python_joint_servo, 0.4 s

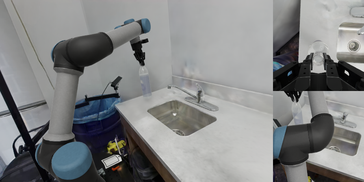R joints -152 -62 50 -87 -95 27, 580 439 308, 17 0 -99, 0 -100 0, 21. Camera 71 -441 452, 41 85 -33, 86 -48 -16
arm.servo_j([-2.654, -1.080, 0.874, -1.511, -1.650, 0.479])
arm.gripper.move(0.021)

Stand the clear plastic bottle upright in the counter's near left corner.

arm.servo_j([-2.580, -1.277, 1.165, -1.609, -1.663, 0.552])
